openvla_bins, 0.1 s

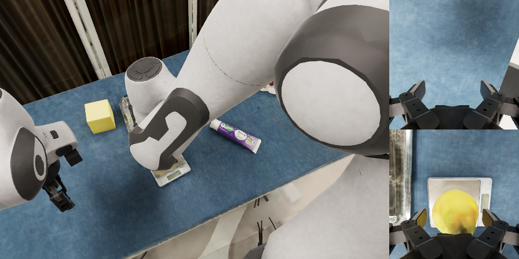R -91 58 831, 1 53 85, 51 73 -46, 85. L -311 144 693, 0 57 82, 60 66 -46, 85. Camera 802, 0 -52 -85

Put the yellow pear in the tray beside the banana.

128 128 128 128 128 128 242 128 128 128 128 128 128 255
